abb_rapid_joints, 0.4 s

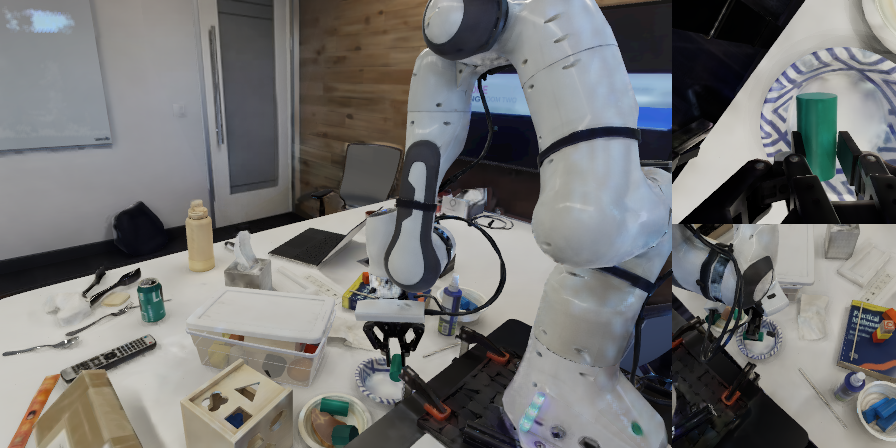R joints -8 30 1 -154 -24 173 74, 310 -12 91, -20 -1 -98, 82 54 -17, 29. Camera -93 563 667, 69 -64 -35, -67 -74 4
MoveAbsJ [-8.3,30.2,0.8,-154.2,-24.4,172.6,73.5], vmax, fine, tool0;
g_MoveTo 28.7;

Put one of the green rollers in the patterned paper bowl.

MoveAbsJ [-5.6,42.3,-2.1,-147.1,-24.8,177.5,73.3], vmax, fine, tool0;
g_MoveTo 0.3;
